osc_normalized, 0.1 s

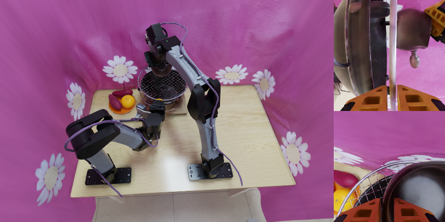R 480 17 255, 56 27 -78, 34 -94 -8, 9. L 295 -11 173, 99 -16 -5, 5 -1 100, 5. Camera -199 -13 848, 54 -4 -84, -5 -100 1

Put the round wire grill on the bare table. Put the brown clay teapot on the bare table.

[-0.007, -0.001, 0.018, 0.000, 0.000, 0.000, 1.00, 0.000, 0.000, 0.000, 0.000, 0.000, 0.000, 1.00]
